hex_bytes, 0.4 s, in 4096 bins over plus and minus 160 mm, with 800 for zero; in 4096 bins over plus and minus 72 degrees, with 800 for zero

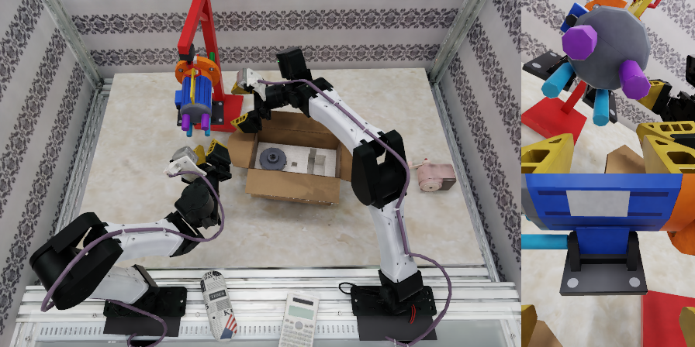R -79 738 614, -94 35 1, -2 -7 100, 92. L -140 733 488, -3 -7 100, 81 -59 -2, 42. Camera 956, -2 87 49, 100 2 0

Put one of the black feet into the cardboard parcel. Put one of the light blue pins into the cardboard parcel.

7E180180E8027F98030007FB7FE8048018017F98A7
